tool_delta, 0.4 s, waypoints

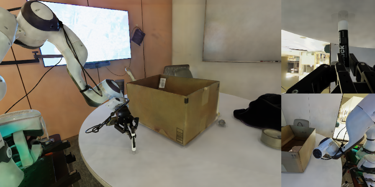R -59 376 552, 38 46 -80, 90 2 44, 16. Camera 462, -2 30 95, 100 6 0

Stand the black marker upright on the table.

R507500504500500500484
